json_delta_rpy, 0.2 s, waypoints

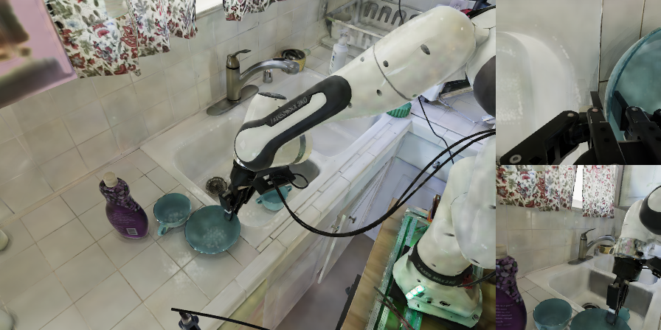R 506 173 37, 9 42 -90, 19 88 43, 17. Camera 206 568 761, 36 -58 -73, -85 -52 0

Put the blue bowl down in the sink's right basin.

{"arm": {"position": {"x": 0.1, "y": 0.0, "z": 0.1}, "rotation": {"roll": 0.0, "pitch": -0.1, "yaw": 0.0}, "grip": 0.00}}
